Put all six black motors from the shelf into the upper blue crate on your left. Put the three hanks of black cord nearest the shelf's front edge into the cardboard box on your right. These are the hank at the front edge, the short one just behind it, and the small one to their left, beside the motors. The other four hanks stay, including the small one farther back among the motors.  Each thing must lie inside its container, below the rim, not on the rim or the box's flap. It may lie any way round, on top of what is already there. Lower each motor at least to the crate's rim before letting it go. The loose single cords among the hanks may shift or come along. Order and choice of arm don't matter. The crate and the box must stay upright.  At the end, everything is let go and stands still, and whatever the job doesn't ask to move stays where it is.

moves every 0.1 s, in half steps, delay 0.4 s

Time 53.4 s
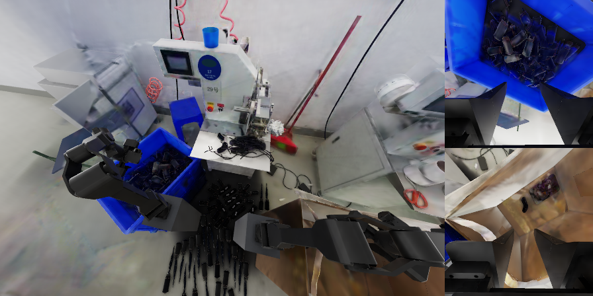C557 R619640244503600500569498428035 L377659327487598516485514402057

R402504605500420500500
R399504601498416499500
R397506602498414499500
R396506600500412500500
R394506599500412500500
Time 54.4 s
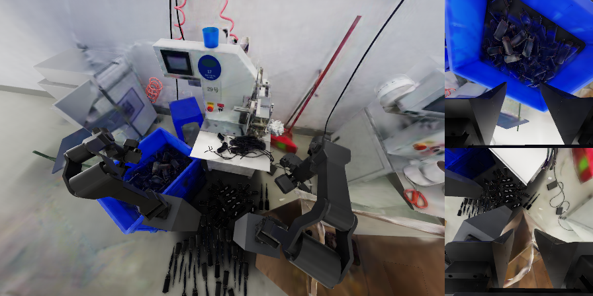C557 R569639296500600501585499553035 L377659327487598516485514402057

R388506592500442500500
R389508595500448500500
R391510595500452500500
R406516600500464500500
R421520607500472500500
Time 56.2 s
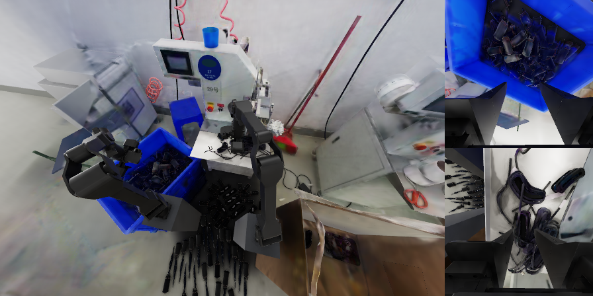C557 R518649350500600500506500600035 L377659327487598516485514402057

R500540500
R500520500500502500464
R501510498500500500464
R502506496498500499474
R502508496498500499477
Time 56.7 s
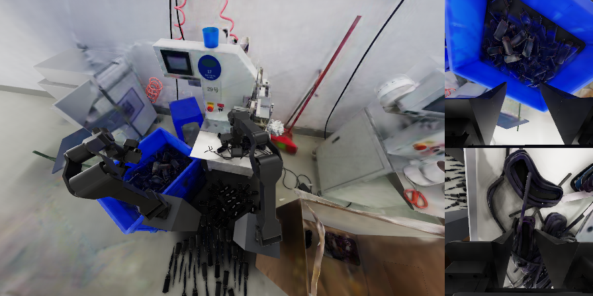C557 R518663350499600500501500600035 L377659327487598516485514402057

R501508498498500499477
R502510496496500498477
R502508496
R501508498
R501508498
R501508498
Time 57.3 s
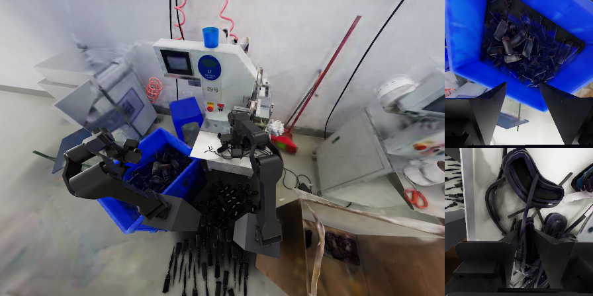C557 R518663351499600501501499600023 L377659327487598516485514402057

R502480496
R502452495
R521424479500508500480
R540408459500516500481
R571434431502532501481
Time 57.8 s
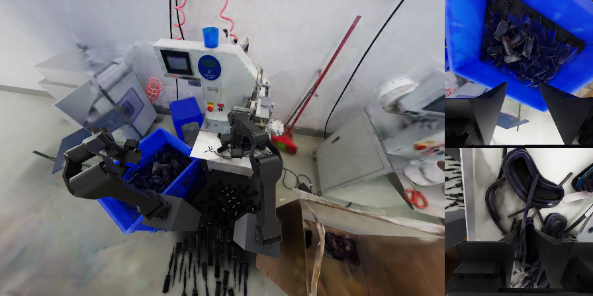C557 R518663351499600501501499600023 L377659327487598516485514402057

R591468410500542500481
R603486399500550500490
R603486399499554502490
R602486397501560503490
R599486398502562501490
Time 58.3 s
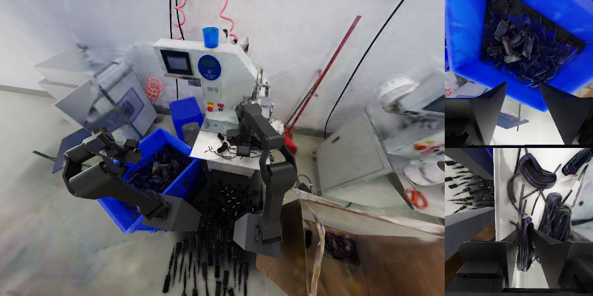C557 R528646340500600500516500599019 L377659327487598516485514402057

R598486395500568500490
R598488395500572500490
R597488392500580500490
R595488392502584501490
R590488394502588501490
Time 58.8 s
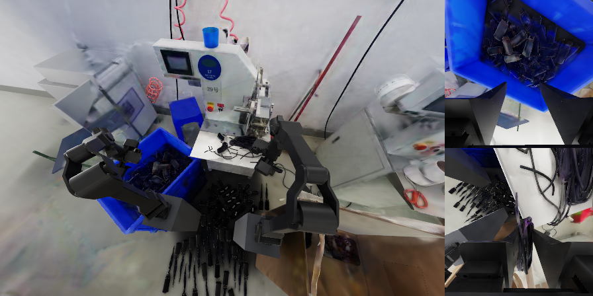C557 R554642315500600501562500579019 L377659327487598516485514402057

R586490396502590501490
R582490397500590500490
R582490397500592500490
R581490394502590501490
R582490392503590499490
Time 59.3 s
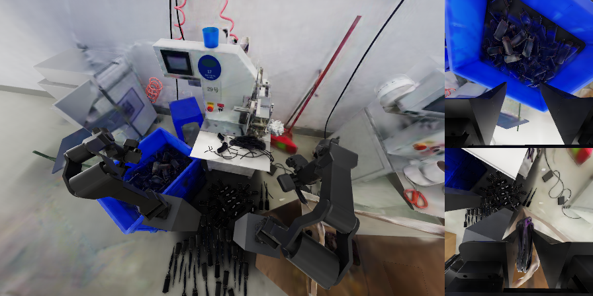C557 R578638289501600501598499518019 L377659327487598516485514402057

R582492388502588501490
R581494383500586500490
R581494379501580498490
R579496380501576498490
R576514381501568498490
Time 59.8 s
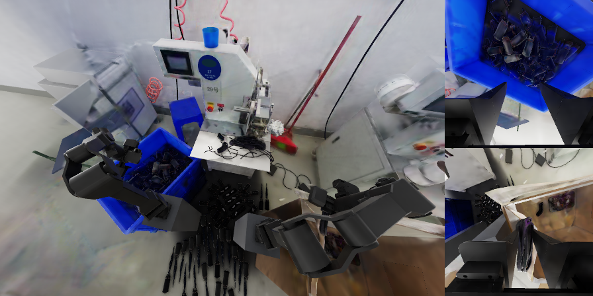C557 R599636262502600501582499442019 L377659327487598516485514402057

R573532384501562498490
R563568399501550498490
R556596416501542498490
R539624443502528501490
R527634460502518501490
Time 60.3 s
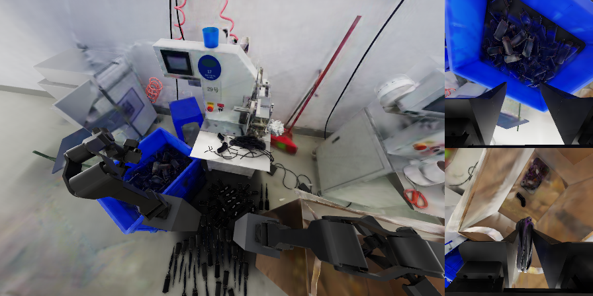C557 R618638232503600500528499404019 L377659327487598516485514402057

R515640476500510500490
R508644486
R504646495
R503646499
R503644499
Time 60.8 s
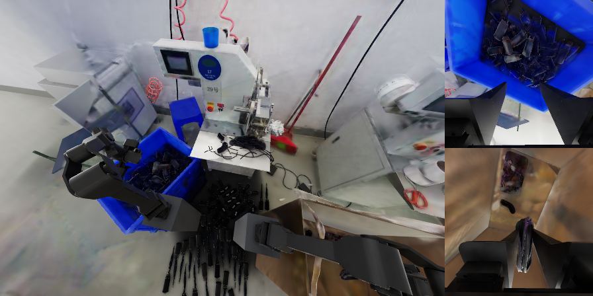C557 R629665216503600500501500400019 L377659327487598516485514402057

R500646500
R501646498
R500644500
R503640499
R503636497
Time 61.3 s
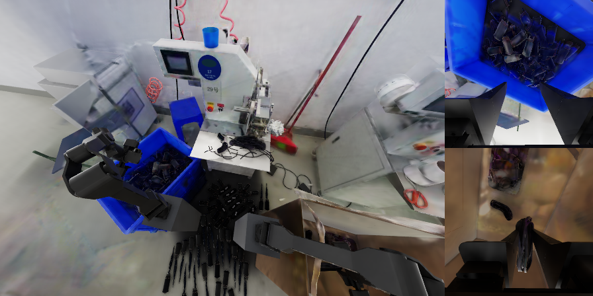C557 R629702215503600499500499400019 L377659327487598516485514402057

R503606499
R501574498
R503536499500500500531
R501512498500500500531
R500502500502500501527
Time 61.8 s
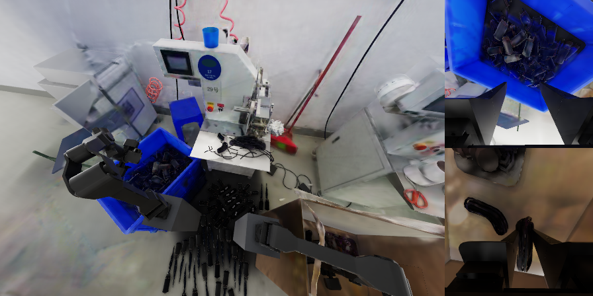C557 R629737215503600500500500400019 L377659327487598516485514402057

R500500500500502500506
hold
hold
hold
R498472499
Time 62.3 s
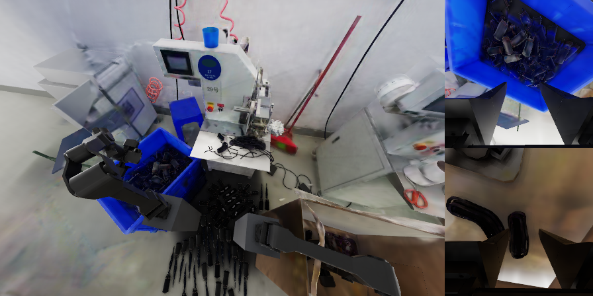C557 R629744215503600500500500400051 L377659327487598516485514402057

R500444500
R499402502
R497374501
R497358501
R495358502
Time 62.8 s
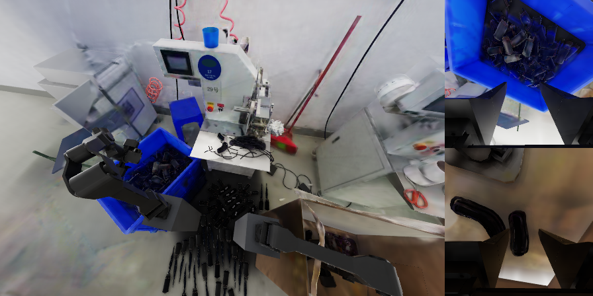C557 R629740216503600500499500400050 L377659327487598516485514402057

R495358502
R495358502
R496358500
R497358501
R496356505
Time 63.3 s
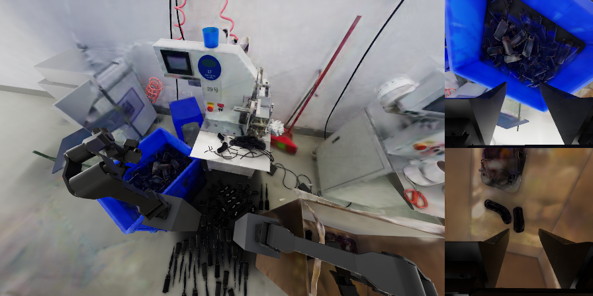C557 R629708215503600500499500400050 L377659327487598516485514402057

R491358509
R484362521
R477364531501498498500
R463380553501496498500
R453392571500494500500
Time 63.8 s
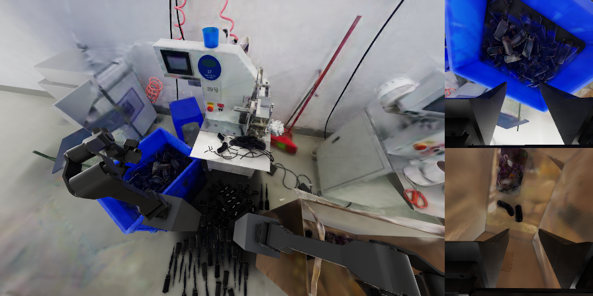C557 R629672216503600500499500400050 L377659327487598516485514402057

R439424595500492500500
R429450608500488500500
R423482617500480500500
R423498617500476500500
R419504615500470500500
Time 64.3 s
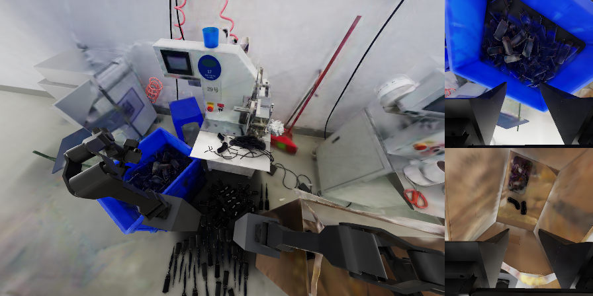C557 R621641228503600500503500400050 L377659327487598516485514402057

R418504614501466498500
R414504613501458498500
R412506612500454500500
R409506608500450500500
R407506607501448498500
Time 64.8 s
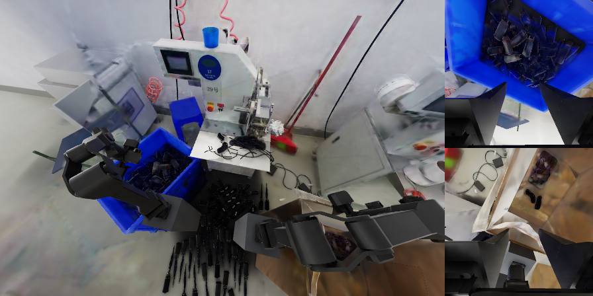C557 R604637254504600500520499402050 L377659327487598516485514402057

R405506604501446498500
R405506604503448499500
R404506601502452501500
R403506603502456501500
R400504600502462501500
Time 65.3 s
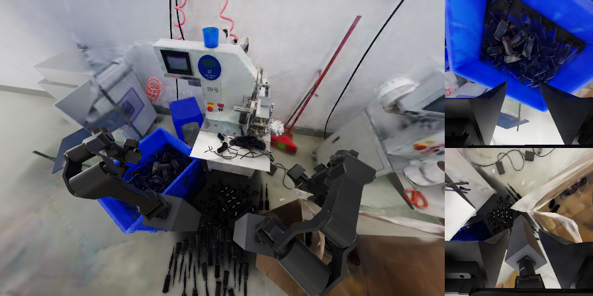C557 R579638285504600502562499422050 L377659327487598516485514402057

R398504599502466501500
R396504598503472499500
R395506597503478499500
R394506594502484501500
R394504594502486501500
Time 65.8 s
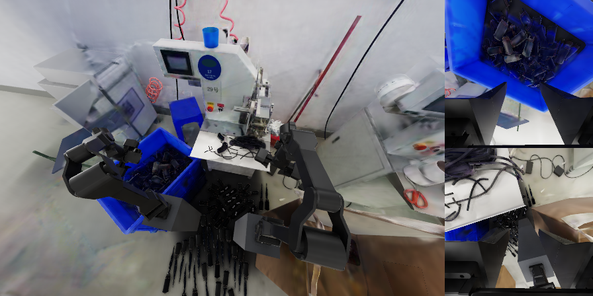C557 R554639310503600505588500452050 L377659327487598516485514402057

R394506593502488501500
R393508592502492501500
R396512589
R399516586502498501500
R428524562
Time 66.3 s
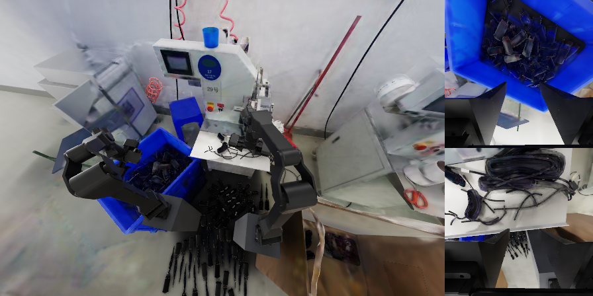C557 R527641334502600507595500468050 L377659327487598516485514402057

R455530541
R481520518
R495506506
hold
hold
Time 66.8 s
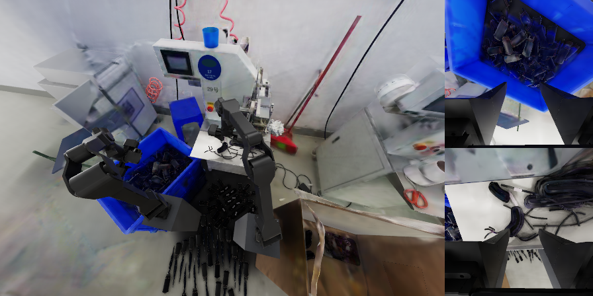C557 R505647353502600508596501472050 L377659327487598516485514402057

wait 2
R497524501500502500500
R499548502500506500500
R499566502
R498570504
R499556502
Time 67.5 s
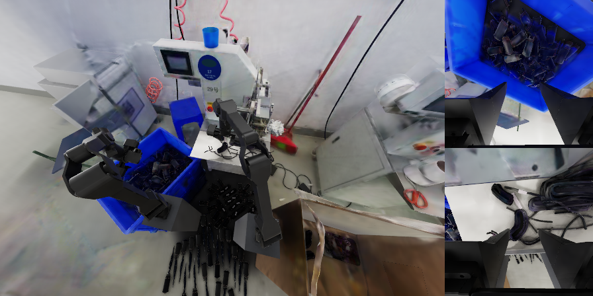C557 R503649355502600507596500471050 L377659327487598516485514402057

R499540502
R499518502500502500460
R500510500500502500460
R501504498500500500464
R501504498500500500478
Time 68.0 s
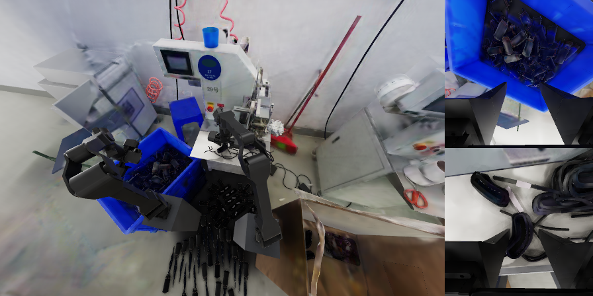C557 R503663355502600507595500469050 L377659327487598516485514402057

R501504498500500500479
R501504498498500499479
hold
hold
hold
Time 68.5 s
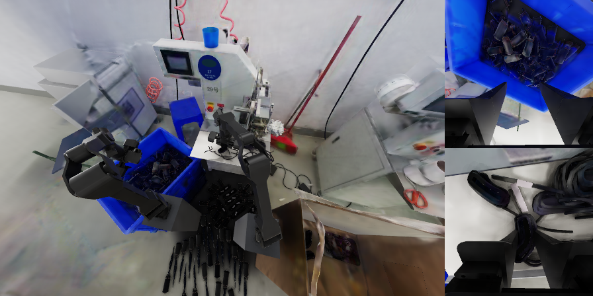C557 R503664355502600509595501468021 L377659327487598516485514402057

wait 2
R499474497
R500448496
R517420481502502501490
R532404468501506503490
R568430443501512503490
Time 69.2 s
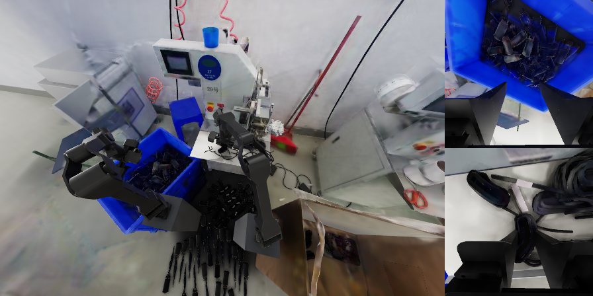C557 R503664355502600508595501468021 L377659327487598516485514402057

R592460423501518503490
R603482413500522500490
R602482415500524500490
R603482413499528502490
R604484411501532503490
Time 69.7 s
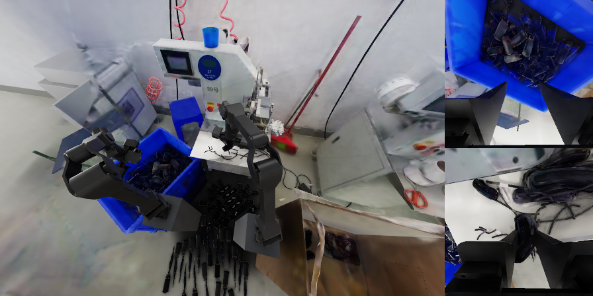C557 R513647346502600506593500463021 L377659327487598516485514402057

R603486408501536503490
R602486410502540501490
R600486409500546500490
R601484408500550500490
R601486408501556503490
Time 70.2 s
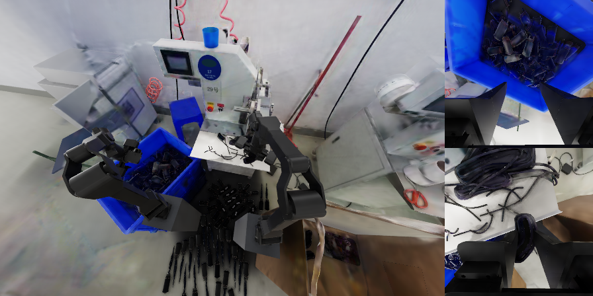C557 R539643324503600505581500441021 L377659327487598516485514402057

R601486408501560503490
R600488405502564501490
R598488404500566500490
R597488403500568500490
R597488403502570501490
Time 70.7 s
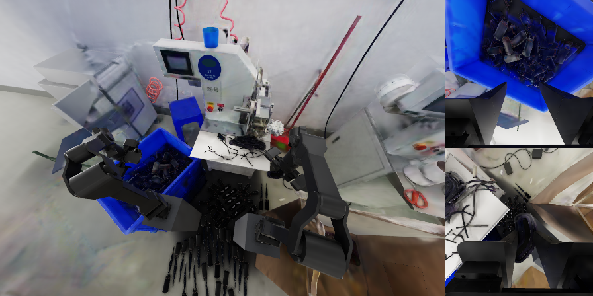C557 R565639301504600503547501412021 L377659327487598516485514402057

R597488403503568499490
R597488403503566499490
R596488401503560499490
R594490400503556499490
R592492399502550501490
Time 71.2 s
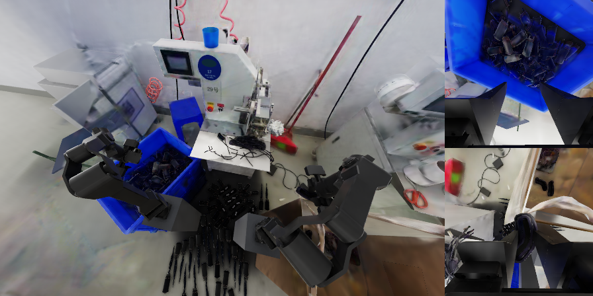C557 R590637277504600500489501401021 L377659327487598516485514402057

R595492398501544498490
R594496395501538498490
R591502396501536498490
R586528403501530498490
R583548408501526498490
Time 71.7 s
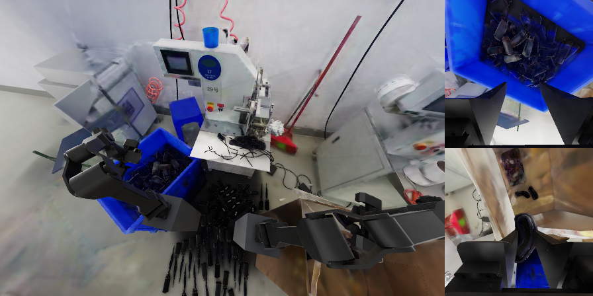C557 R614636252503600500443502418021 L377659327487598516485514402057

R570580424503518499490
R559600437501514498490
R543620458500508500490
R530628472500506500490
R517632486
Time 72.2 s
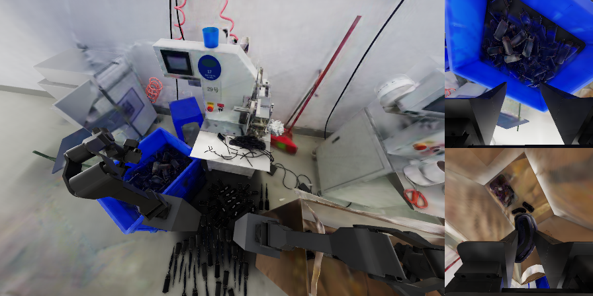C557 R635644227503600499423502436021 L377659327487598516485514402057

R512634492
R508636497
R505636498
R507634499
R507636499
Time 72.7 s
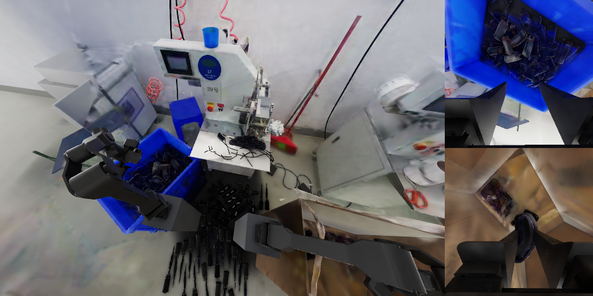C557 R643676219502600500419502442021 L377659327487598516485514402057

R507636499
R507634499
R510630498
R510626498
R510594498
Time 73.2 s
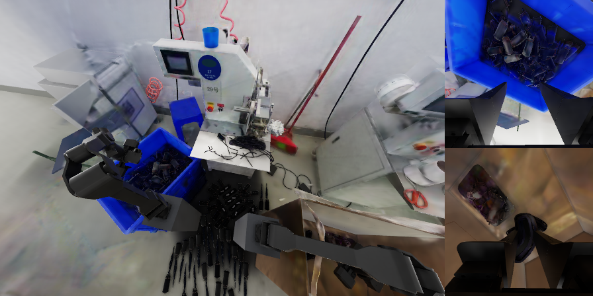C557 R642708219502600500419502442021 L377659327487598516485514402057

R507564499
R507530499501500498527
R507508499501500498527
R506498501501500498525
R507496499
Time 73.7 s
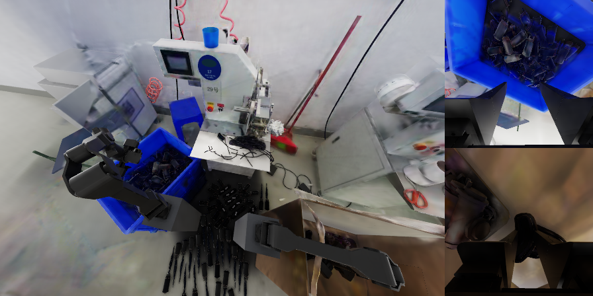C557 R642741219502600500419502442021 L377659327487598516485514402057

R504496500
R505496498
R503498499
R503498499
hold
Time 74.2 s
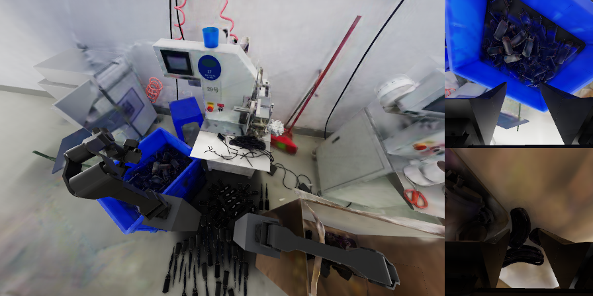C557 R642744219502600500419502442048 L377659327487598516484514402057

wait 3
R499472502
R498446499
R500404500
R497378501
R496364500
R496362500
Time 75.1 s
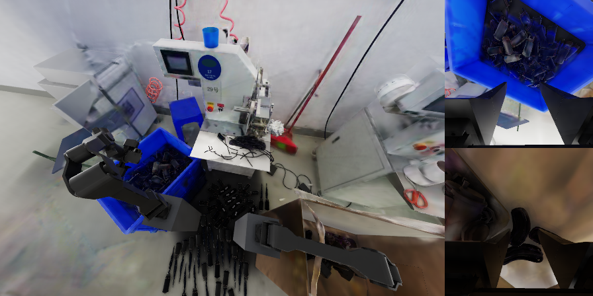C557 R642740219503600500419502442048 L377659327487598516484514402057

R497360501
R497358501
R495360502
R497360503
R497360501
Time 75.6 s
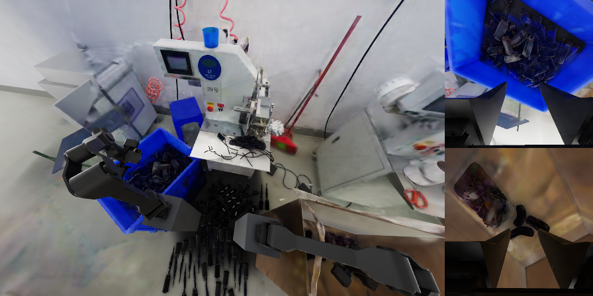C557 R643709219503600500419502442048 L377659327487598516484514402057

R496360500
R496360500
R497358503
R495364502
R496368500
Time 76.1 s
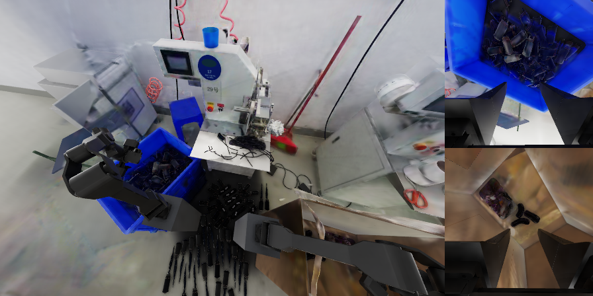C557 R643674219503600500419502442048 L377659327487598516484514402057

R496400500
R497428501
R500468500
R500490500
hold
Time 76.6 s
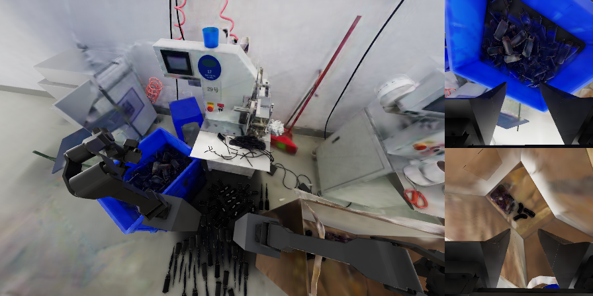C557 R643643219503600500419502442048 L377659327487598516484514402057

hold
hold
hold
hold
hold
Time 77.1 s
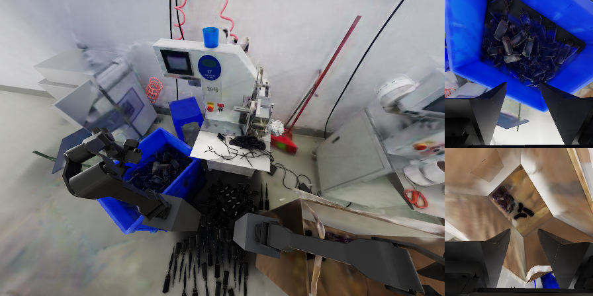C557 R643634219503600500419502442048 L377659327487598516484514402057

hold
hold
hold
hold
hold
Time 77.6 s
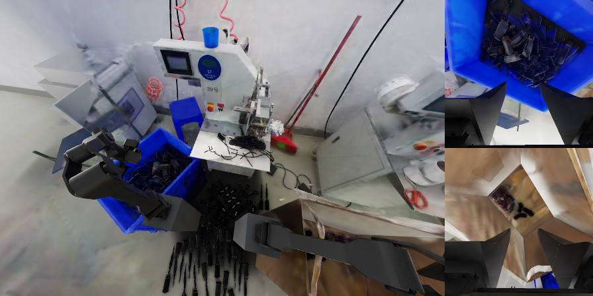C557 R643634219503600500419502442048 L377659327487598516484514402057

hold
hold
hold
hold
hold
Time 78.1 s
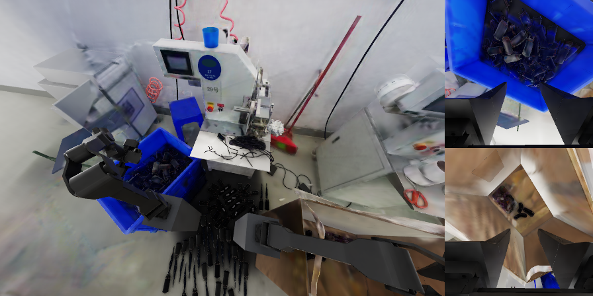C557 R643634219503600500419502442048 L377659327487598516484514402057

done
